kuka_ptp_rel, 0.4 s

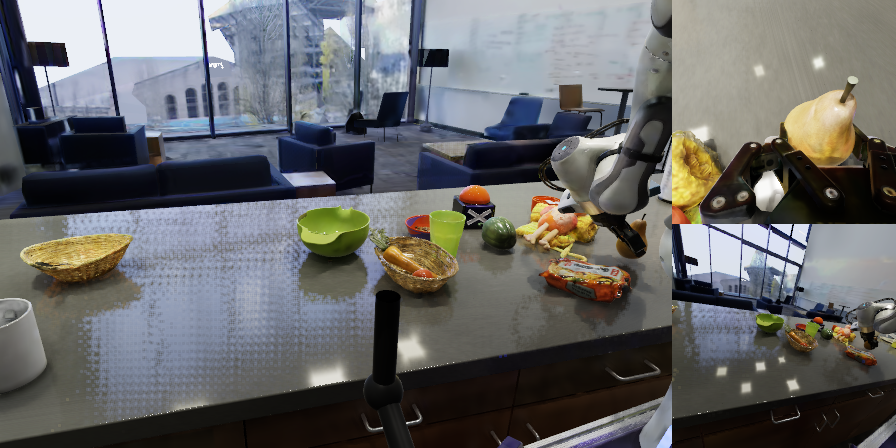R joints -15 12 -17 -135 -70 141 -38, 402 -374 45, -13 -68 -72, -93 33 -15, 63. Camera -257 660 475, 87 -34 -35, -36 -93 0

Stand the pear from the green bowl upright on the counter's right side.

PTP_REL {A1 -0.01, A2 1.35, A3 -0.04, A4 0.42, A5 -0.43, A6 0.55, A7 0.92}
GRIP(22.6)
